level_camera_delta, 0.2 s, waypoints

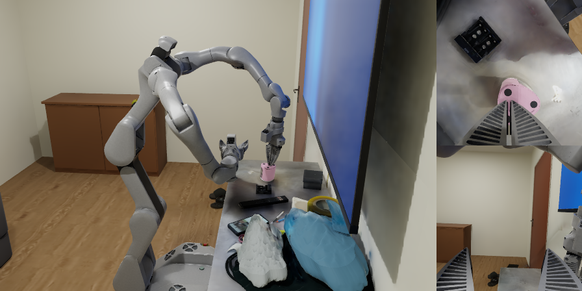R 78 637 1792, 10 0 99, 99 -3 -10, 119. L 275 786 1880, -7 99 8, -69 -11 72, 3. Base. Camera 887, 0 34 94, 100 0 0

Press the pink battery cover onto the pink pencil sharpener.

R500500500499499501501 L499504499500498500499 B500500500
